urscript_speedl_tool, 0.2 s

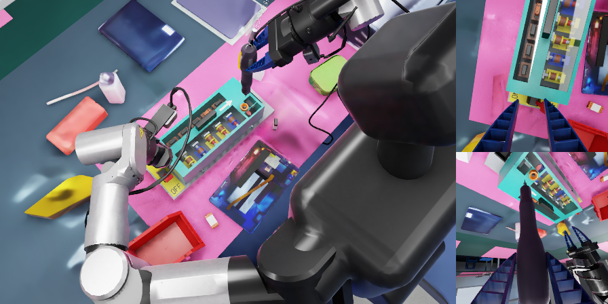R 51 832 523, -64 77 -4, -2 -7 -100, 42. L -172 980 348, 19 94 29, 85 0 -53, 36. Camera 1150, 0 94 33, 100 0 0

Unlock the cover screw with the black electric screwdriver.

speedl(in_tool([0.002, 0.001, -0.001, 0.00, 0.00, 0.01]), a=5) # right
rq_move(255) # right
speedl(in_tool([0.000, 0.000, 0.000, 0.00, 0.00, 0.00]), a=5) # left
rq_move(165) # left
